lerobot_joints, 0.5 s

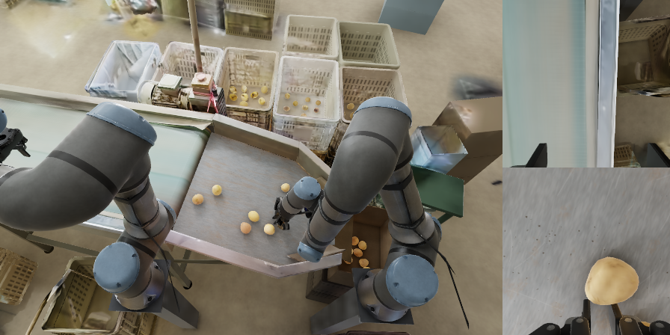R joints -27 -125 -143 13 94 143, 290 -61 386, 4 26 -97, -98 -17 -9, 20. L joints -19 -83 -108 -80 90 172, 267 749 749, 0 0 -100, -98 19 0, 88. Camera -189 32 1494, 55 1 -83, 4 -100 1
{"right_j1.pos": -26.9, "right_j2.pos": -125.4, "right_j3.pos": -143.0, "right_j4.pos": 13.0, "right_j5.pos": 94.4, "right_j6.pos": 143.0, "right_grip.pos": 23, "left_j1.pos": -18.9, "left_j2.pos": -82.8, "left_j3.pos": -107.6, "left_j4.pos": -79.6, "left_j5.pos": 90.0, "left_j6.pos": 171.5, "left_grip.pos": 100}

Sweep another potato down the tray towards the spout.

{"right_j1.pos": -41.0, "right_j2.pos": -139.1, "right_j3.pos": -153.7, "right_j4.pos": 35.9, "right_j5.pos": 97.5, "right_j6.pos": 127.6, "right_grip.pos": 23, "left_j1.pos": -18.9, "left_j2.pos": -82.8, "left_j3.pos": -107.6, "left_j4.pos": -79.6, "left_j5.pos": 90.0, "left_j6.pos": 171.5, "left_grip.pos": 100}
